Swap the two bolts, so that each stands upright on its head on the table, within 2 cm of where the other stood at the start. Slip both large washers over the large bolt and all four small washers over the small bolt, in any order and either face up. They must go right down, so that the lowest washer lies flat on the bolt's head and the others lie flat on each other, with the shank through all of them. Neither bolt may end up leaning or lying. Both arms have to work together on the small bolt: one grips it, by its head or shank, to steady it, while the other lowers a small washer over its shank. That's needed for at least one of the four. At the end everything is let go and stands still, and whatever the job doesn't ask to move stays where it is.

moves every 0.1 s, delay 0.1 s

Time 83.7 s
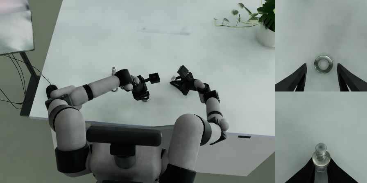C559 R543823457423547544550500587017e569754359 L510820433540591510527499404047e431741378

L504508497
L502502499
hold
hold
L500502500
L499505499
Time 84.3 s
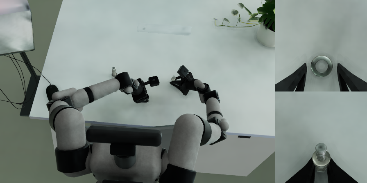C559 R543823457423547544550500587017e569754359 L511822433541590510526499404047e432743377

L498506499
L498507499
L499506499
L500505499
L501504498
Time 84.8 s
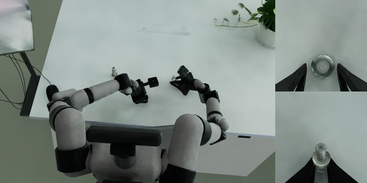C559 R543823457423547544550500587017e569754359 L510824433541591510526499404047e432744377

L501503499
L500502499
L500502499
L500502499
L500502499
L500502499
L500502499
L500502499
L500502499500500501495
L500502499500500501495
L500502498500500500493
L499502499500500500493
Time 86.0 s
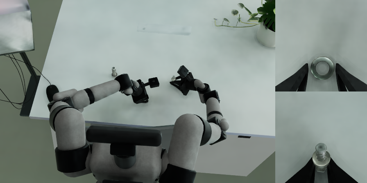C559 R543823457423547544550500587017e569754359 L510824433541591511526499403041e432744377

L499502498500500500493
L499502498500500501493
L499501499500500500495
L499501499500500500495
L499502499500500500506
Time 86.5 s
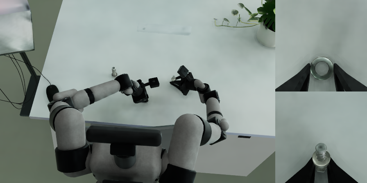C559 R543823457423547544550500587017e569754359 L511824433541591510526499403036e431744377

L500501498
L500501499
L500501499
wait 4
L499493499
L499485499
L488477507501498498500
L479472515503496496500
L461473527505492493500
L452474534506490490500
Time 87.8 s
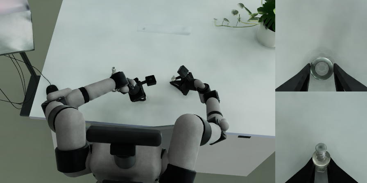C559 R543823457423547544550500587017e569754359 L504816435546588513529499404036e424741375

L444477535506489490500
L444481531505490490500
L447480529505490489500
L449478530505490489500
L454480526504492490500
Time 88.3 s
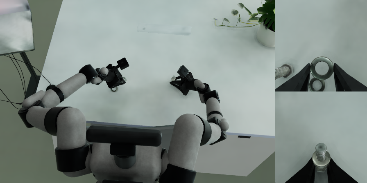C559 R543823457423547544550500587017e569754359 L478805452558575531546502411036e409737368

L460483523504493491500
L467488519503494493500
L474491515502495495500
L488498512502497496500
L496504512502498497500
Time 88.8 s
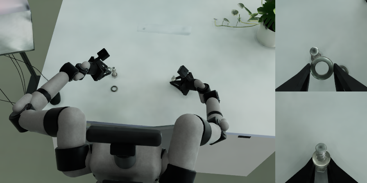C559 R543823457423547544550500587017e569754359 L465801460563567540553501415036e405736364

L502508509
L509506507
L506499506
L502495505
L499494505
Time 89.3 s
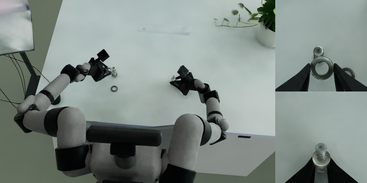C559 R543823457423547544550500587017e569754359 L466806462563566540554499416036e407739365

L499494505
L499494505
L500495503
L500497502
L500498501
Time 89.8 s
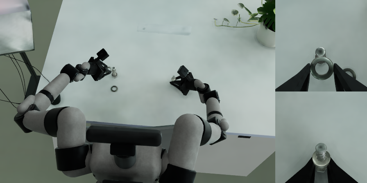C559 R543823457423547544550500587017e569754359 L466805463563566541554500416036e407739365

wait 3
L502499502
L503499504
L503500503
L503500503
L503501504
L504502504
L503502502
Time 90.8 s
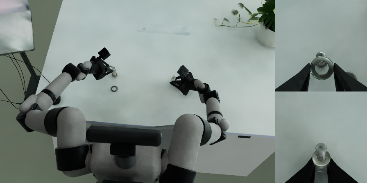C559 R543823457423547544550500587017e569754359 L468805464564565541554500416036e409740366

L502502502
L502503503
L503503504
L503502503
L503502502
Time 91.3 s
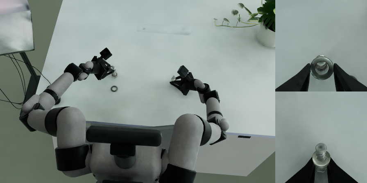C559 R543823457423547544550500587017e569754359 L469807465564565541554500416036e411741367

L503503503
L503503503
L503503502
L503504502
L502504502499500501500
